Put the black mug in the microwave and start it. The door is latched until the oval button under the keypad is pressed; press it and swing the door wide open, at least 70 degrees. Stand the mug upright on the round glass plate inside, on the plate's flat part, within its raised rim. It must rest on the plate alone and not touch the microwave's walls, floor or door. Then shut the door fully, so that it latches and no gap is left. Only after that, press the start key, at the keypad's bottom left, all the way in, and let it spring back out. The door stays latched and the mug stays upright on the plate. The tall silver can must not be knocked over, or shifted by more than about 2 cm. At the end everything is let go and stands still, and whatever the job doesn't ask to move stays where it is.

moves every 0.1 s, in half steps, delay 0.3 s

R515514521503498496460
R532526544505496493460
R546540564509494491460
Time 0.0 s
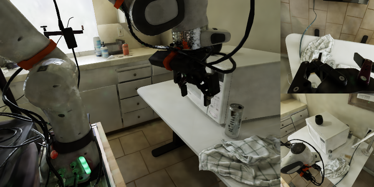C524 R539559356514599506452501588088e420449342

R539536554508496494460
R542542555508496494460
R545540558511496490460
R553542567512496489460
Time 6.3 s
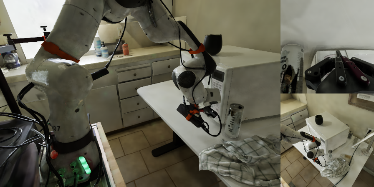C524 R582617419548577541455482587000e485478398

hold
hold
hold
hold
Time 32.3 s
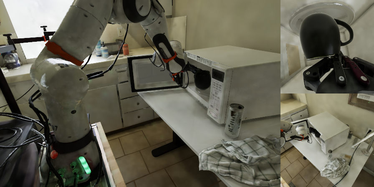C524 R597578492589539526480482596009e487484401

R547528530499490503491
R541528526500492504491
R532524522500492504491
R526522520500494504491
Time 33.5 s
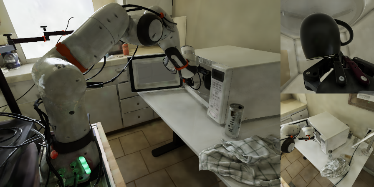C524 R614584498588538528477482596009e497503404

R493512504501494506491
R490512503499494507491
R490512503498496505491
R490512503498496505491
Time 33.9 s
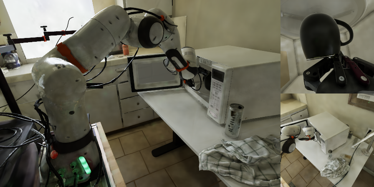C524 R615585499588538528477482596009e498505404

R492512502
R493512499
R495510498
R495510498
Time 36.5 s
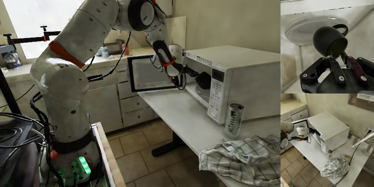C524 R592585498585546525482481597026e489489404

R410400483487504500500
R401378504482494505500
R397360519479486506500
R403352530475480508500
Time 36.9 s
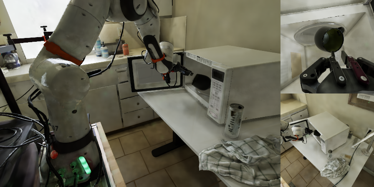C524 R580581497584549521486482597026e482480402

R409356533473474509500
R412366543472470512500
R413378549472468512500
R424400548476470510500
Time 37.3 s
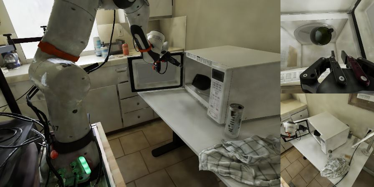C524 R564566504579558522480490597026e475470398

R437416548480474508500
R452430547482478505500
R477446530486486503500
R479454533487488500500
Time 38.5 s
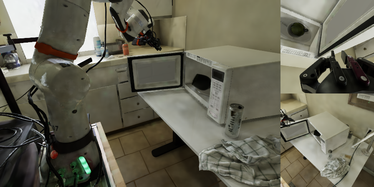C524 R532542529556576533444505583026e468466396

R476484562487490500500
R469486570485488501500
R477486557487492502500
R483506554487494502500
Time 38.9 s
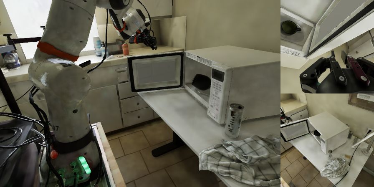C524 R524542538551579535437507577026e469470401

R484526553489494501500
R484540553488492499500
R492530538490496498500
R505532522492500497500
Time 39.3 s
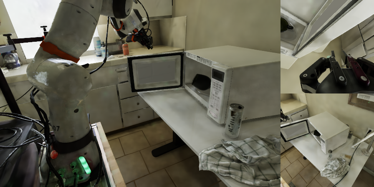C524 R517542547546581535431508572026e469475407

R517528507493504495500
R521528498495506494500e489516519
R521524498495506494500e488512515
R521516498496506493500
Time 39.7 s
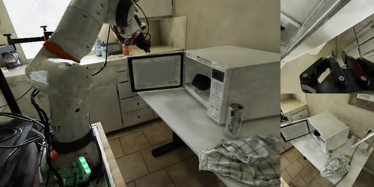C524 R513549553543583536427508568026e470481412

R518508500498504492500
R519504502501504493500
R519504502501504493500
R520506499501506493500
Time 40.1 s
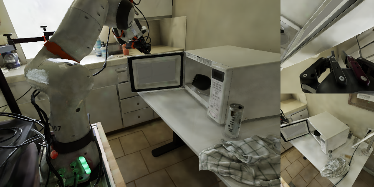C524 R513556552542584533427510568026e470484414

R517506498499506494500
R517502498500506491500
R517494498500506491500
R519490497500506491500
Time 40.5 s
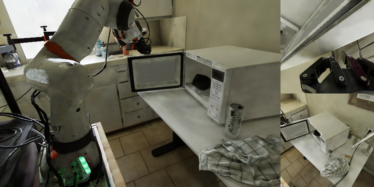C524 R514558553542584534427509567026e470484415

R519490497500506491500
R519490497501506493500
R519490497501506493500
R519490497501506493500
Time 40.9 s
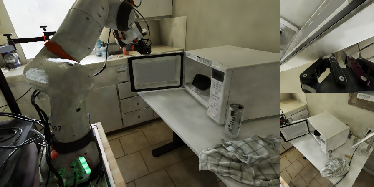C524 R513560553542584534426510567026e470485415

R514490497501506493500
R510490497499504494500
R505490497
R501492497
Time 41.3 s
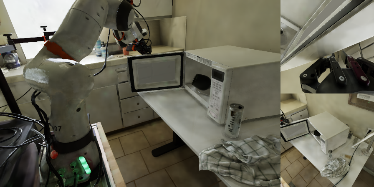C524 R515559553543584533428510568026e470485415

R502494495
R501498493
R499500494
R497500495
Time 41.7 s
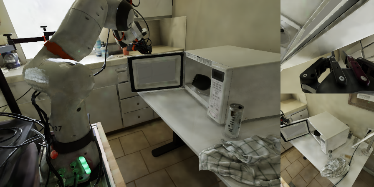C524 R516558553545583533429511569026e469485416

R498498496
hold
hold
hold
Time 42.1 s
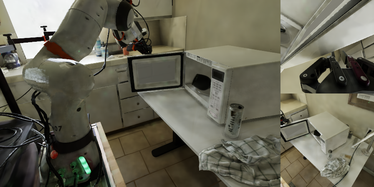C524 R516558553546583532429512569026e469485416

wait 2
R498456501
R497410504
R507380483503502501500
R516370460504504500500
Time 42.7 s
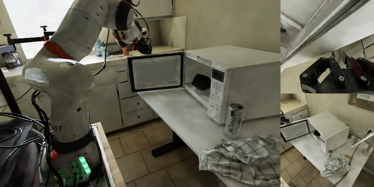C524 R516558553546583532429513569026e469484415

R528412432504506500500
R535458410504508498500
R535498397504510498500
R520514420504506500500
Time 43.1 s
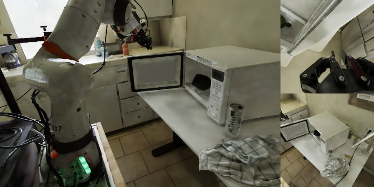C524 R518541552550580533432513572026e467480412

R520514420508506498500
R525508417511508495500
R531504408512510494500
R524502425511506495500
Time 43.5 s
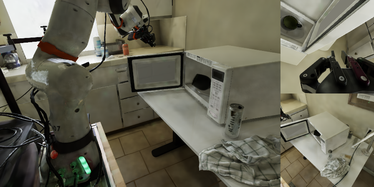C524 R524537540553579530436513576026e467471404

R525504422511506495500
R529506420512508492500
R534510413513510491500
R523510432512508494500
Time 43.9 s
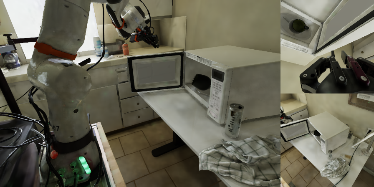C524 R529538531557577530441513580026e466465398

R527518434512510494500
R531526437515512490500
R538534433516514487500
R526530451513508491500
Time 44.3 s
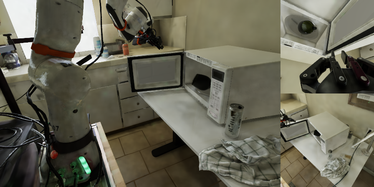C524 R535539518563572528448512584026e464460391

R528540459516510492500
R529546465517514489500
R535554467518516486500
R538570474517518485500
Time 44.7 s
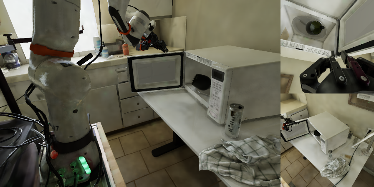C524 R542543510570566526456512589026e463459389

R543582483517520485500
R543586492515520486500
R545592500515522486500
R547592505514522484500e523558571
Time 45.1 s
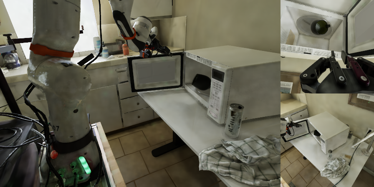C524 R549550503579557524467507594026e464460390

R551590512516522483500e524566578
R556590521515520481500
R561590527513518482500
R567592531511518483500
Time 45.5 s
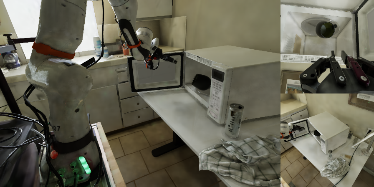C524 R556562498586548517480503598026e467465396

R554574531508512489500
R557572536508510489500
R564568541508510489500
R569570543508510489500
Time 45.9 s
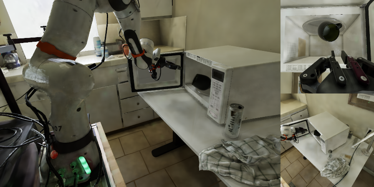C524 R563571498591539510490498599026e470473404

R559564540504506491500
R552562541504504494500
R547556539502504495500
R542548537502504495500
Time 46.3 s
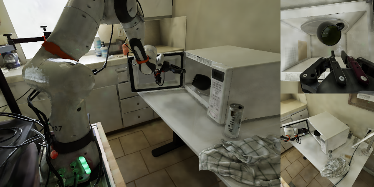C524 R572579500595532504498494600026e474484412

R538546535
R531544529501502497500
R526542525
R523540522
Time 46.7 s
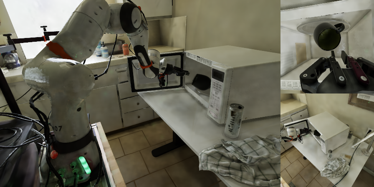C524 R579584503596529502501492600026e477492416

R520538521500500500500
R519536519
R518538518498502501500
R514536515
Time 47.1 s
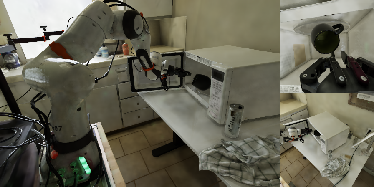C524 R582586505596527501502491600026e478498418

R509534513
R505532511
R503530510
R502528508
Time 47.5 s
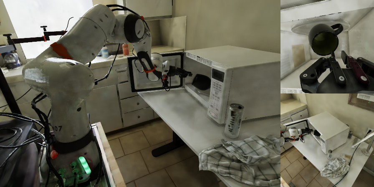C524 R585587506597525500503490599026e479501419

R501526506
R500522504
R497514504
R497506504
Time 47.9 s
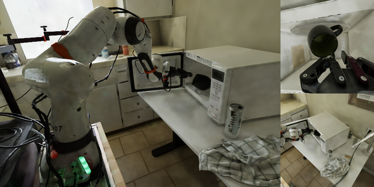C524 R585589507597525500503490599026e479504419

R497500504
R496500502
R496500502
hold
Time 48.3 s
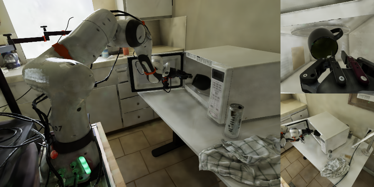C524 R586591507597526499503491600026e480506420

hold
hold
R498498496
R498498496
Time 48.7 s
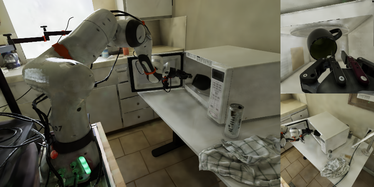C524 R585591508596527500503491600026e480506420

R498498496
R498498496
R498498496
R498498496
R498498496
R498498496
R498498496
R498498496
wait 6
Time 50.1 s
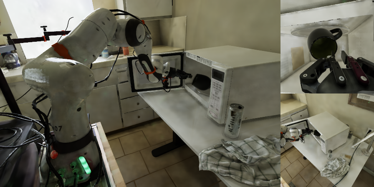C524 R585591508596527500503491600026e480505420

R513506500
R525512501501500497500
R534516501
R538520503
R539522509502500495500
R532518515501500493500
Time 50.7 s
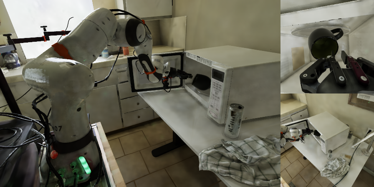C524 R586591507596527499503492600026e480505420

R530516518501498493500
R529516521499498494500
R531514520498498492500
R532514519498498492500
